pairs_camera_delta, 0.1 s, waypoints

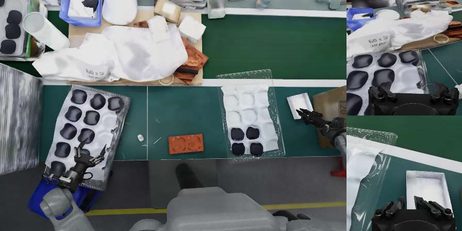R 704 -30 1109, -20 -49 85, 95 -31 4, 22. L -354 122 916, 22 -70 68, 94 33 3, 89. Camera 1128, 5 -8 -100

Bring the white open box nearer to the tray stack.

R: position x=-10 y=-11 z=+40 rotation rx=-0.8 ry=-1.1 rz=-0.3 grip=+1 | L: position x=+0 y=+0 z=-1
